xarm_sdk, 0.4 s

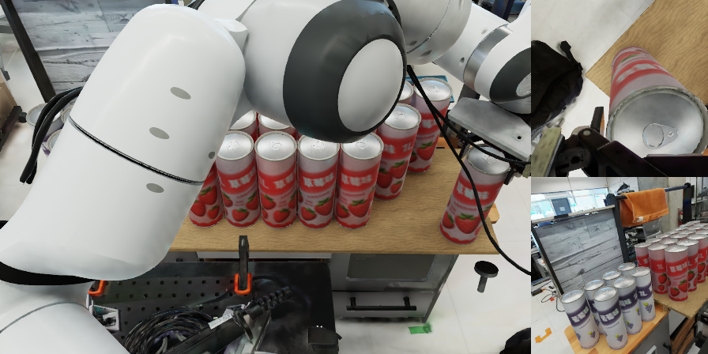R 480 -558 248, 0 1 -100, 70 72 0, 88. Camera -131 -209 908, 66 6 -75, 5 -100 -4
arm.set_servo_cartesian([480.4, -558.4, 248.2, 179.8, -0.4, 135.9])
arm.set_gripper_position(846)

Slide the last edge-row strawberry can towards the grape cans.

arm.set_servo_cartesian([481.9, -561.9, 249.1, 179.8, -0.2, 136.1])
arm.set_gripper_position(850)
